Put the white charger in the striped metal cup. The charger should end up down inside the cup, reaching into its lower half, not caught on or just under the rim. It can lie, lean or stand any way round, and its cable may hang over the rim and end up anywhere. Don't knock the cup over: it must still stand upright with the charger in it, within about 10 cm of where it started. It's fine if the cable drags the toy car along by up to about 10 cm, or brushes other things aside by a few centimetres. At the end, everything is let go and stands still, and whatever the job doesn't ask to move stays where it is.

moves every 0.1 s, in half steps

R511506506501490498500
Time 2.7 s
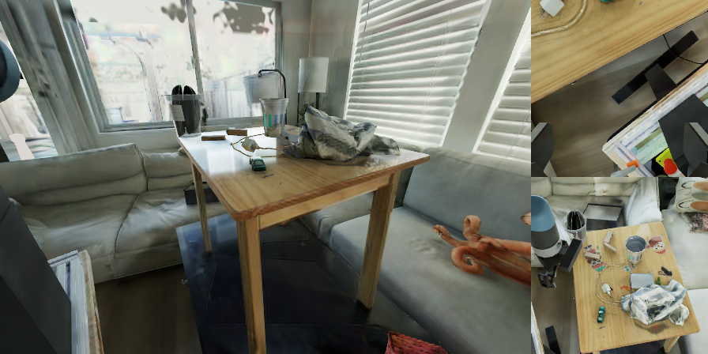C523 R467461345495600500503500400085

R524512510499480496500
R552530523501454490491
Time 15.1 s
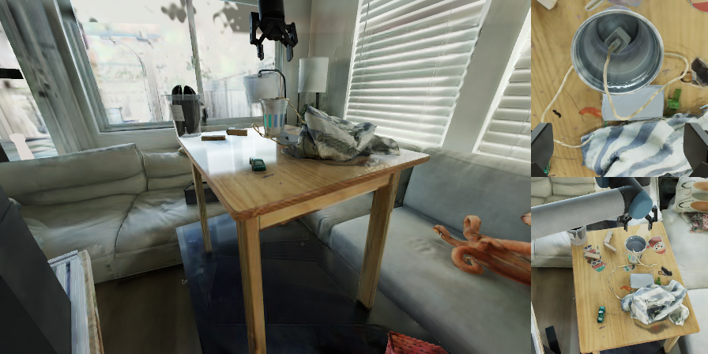C523 R510479424510596475593500536085

hold
hold
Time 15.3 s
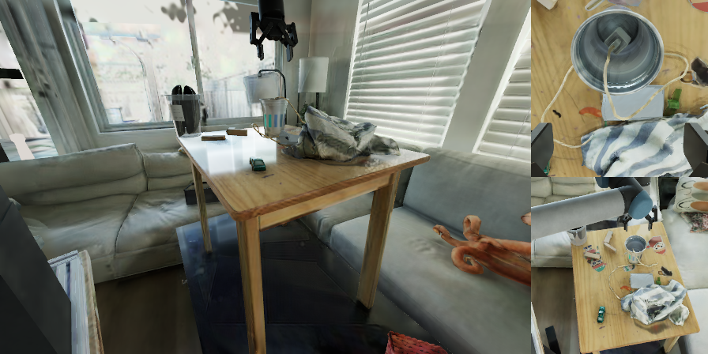C523 R510479424510596475593500536085

hold
hold
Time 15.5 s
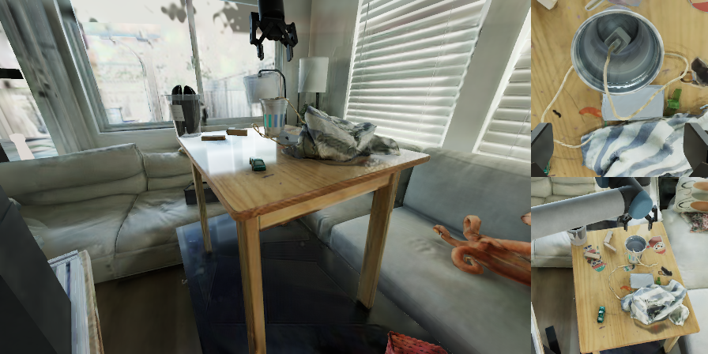C523 R510479424510596475593500536085

hold
hold
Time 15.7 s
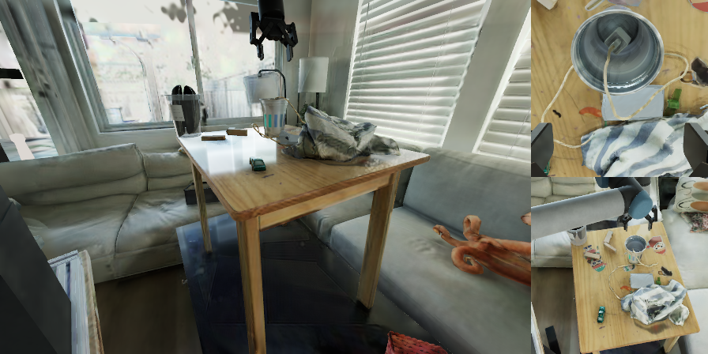C523 R510479424510596475593500536085

done
